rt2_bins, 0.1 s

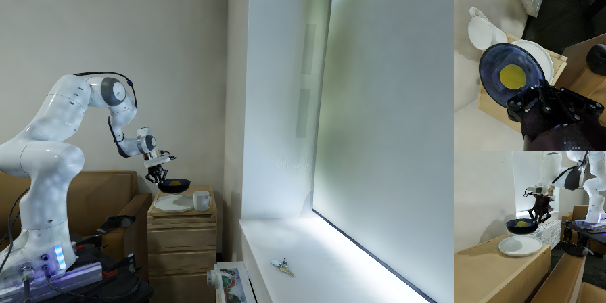R 617 273 135, 19 -12 -98, -88 42 -22, 10. Camera -207 -847 516, 79 60 -13, 61 -79 0

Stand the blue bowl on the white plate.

0 129 128 118 128 128 128 254
